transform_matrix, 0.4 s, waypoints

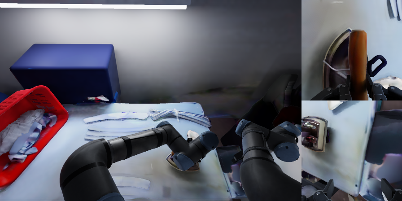R 270 -565 141, -7 42 -91, 16 -89 -43, 87. L 330 -299 127, 28 7 -96, 96 -1 28, 32. Camera -86 -64 998, 69 -3 -72, -3 -100 2
right matrix: 0.985 0.156 -0.074 0.270 0.173 -0.892 0.419 -0.565 -0.001 -0.425 -0.905 0.141; gripper: 0.087
left matrix: -0.014 0.960 0.279 0.330 0.997 -0.007 0.074 -0.299 0.073 0.279 -0.957 0.127; gripper: 0.032

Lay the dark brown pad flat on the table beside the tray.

right gripper: 0.088
left matrix: -0.013 0.964 0.266 0.330 0.997 -0.006 0.072 -0.313 0.071 0.267 -0.961 0.115; gripper: 0.000
